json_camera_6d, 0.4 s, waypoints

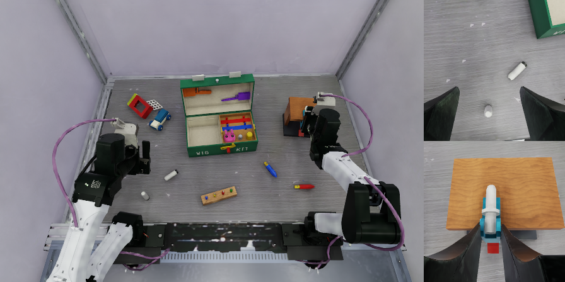R 361 -86 962, 10 -64 76, 99 7 -7, 22. L -241 57 832, 8 -34 94, 100 7 -6, 71. Camera 955, -2 -50 -87
{"right": {"position": [0.361, -0.086, 0.962], "rotation": [0.010, -0.764, -0.645, 0.995, 0.074, -0.072], "gripper": 0.022}, "left": {"position": [-0.241, 0.057, 0.832], "rotation": [0.045, -0.938, -0.344, 0.996, 0.069, -0.060], "gripper": 0.071}}

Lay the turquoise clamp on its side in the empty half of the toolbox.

{"right": {"position": [0.358, -0.060, 0.948], "rotation": [0.011, -0.764, -0.645, 0.995, 0.074, -0.070], "gripper": 0.000}, "left": {"position": [-0.241, 0.057, 0.832], "rotation": [0.045, -0.938, -0.343, 0.996, 0.071, -0.062], "gripper": 0.071}}
